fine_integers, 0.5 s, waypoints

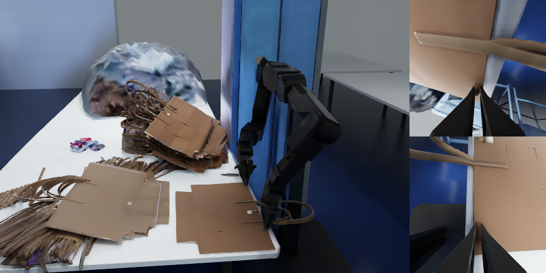R 181 146 22, 6 61 -79, 100 2 9, 9. L 174 539 25, 24 32 -91, -97 -1 -26, 9. Camera 540 1791 884, -9 -94 -34, -100 9 0
18081,14605,2227,-18298,-19186,-7099,871,17422,53888,2476,-19809,18739,659,854

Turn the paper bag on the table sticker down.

17811,14767,2162,-18337,-19151,-7180,3022,17407,53942,2447,-19784,18675,648,3036
